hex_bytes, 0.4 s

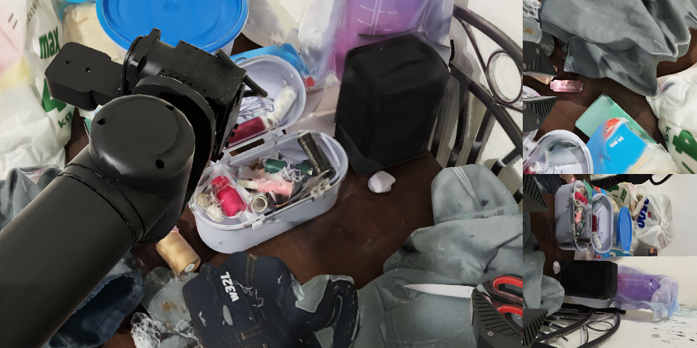R 241 637 380, -45 24 86, 88 -1 47, 108. L -107 690 499, -15 98 15, 39 -8 92, 25. Camera 782, 0 79 61, 100 0 0

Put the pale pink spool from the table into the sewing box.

80080080080080080000081B7F09358027F97F2C1F
